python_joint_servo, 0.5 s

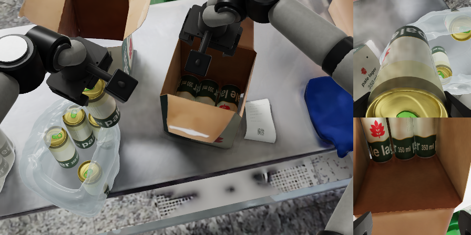R joints -85 41 -68 -78 -10 -30 -77, 519 -146 325, 15 -1 -99, 53 85 7, 70. L joints -105 51 -82 -96 18 -6 -78, 428 108 390, 5 -10 -99, -76 65 -11, 56. Camera -8 40 1100, 43 -10 -90, -22 -98 0
right.servo_j([-1.484, 0.716, -1.182, -1.357, -0.168, -0.516, -1.346])
right.gripper.move(0.070)
left.servo_j([-1.831, 0.893, -1.434, -1.671, 0.309, -0.112, -1.359])
left.gripper.move(0.056)

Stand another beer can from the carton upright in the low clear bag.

right.servo_j([-1.494, 0.712, -1.210, -1.372, -0.297, -0.549, -1.308])
right.gripper.move(0.064)
left.servo_j([-1.821, 0.854, -1.428, -1.615, 0.265, -0.178, -1.461])
left.gripper.move(0.045)
